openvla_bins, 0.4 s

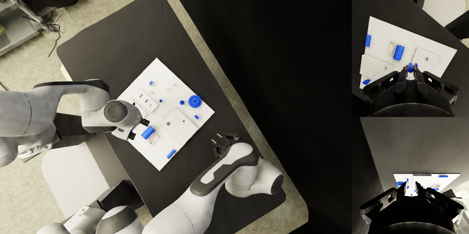R 179 96 1046, -43 -36 83, -68 73 -4, 25. L -163 10 1079, 7 8 99, -92 -39 10, 15. Camera 1176, 0 -5 -100

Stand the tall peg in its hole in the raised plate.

128 128 127 128 128 128 76 164 135 127 125 137 128 1
